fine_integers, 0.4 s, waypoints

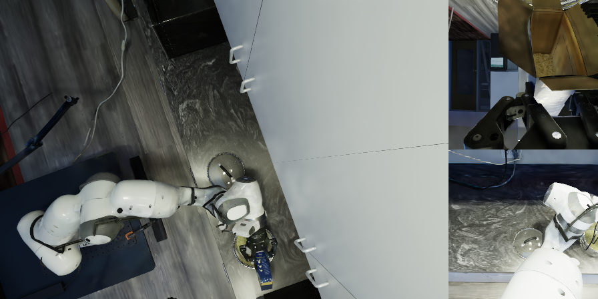R 663 -361 232, -16 -93 -34, 99 -17 -1, 44. Camera 662 19 1404, 2 6 -100, 93 -36 0
66337,-36118,23212,15998,13586,-11401,4387

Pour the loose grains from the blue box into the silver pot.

64903,-41580,25029,21107,17791,-5516,347
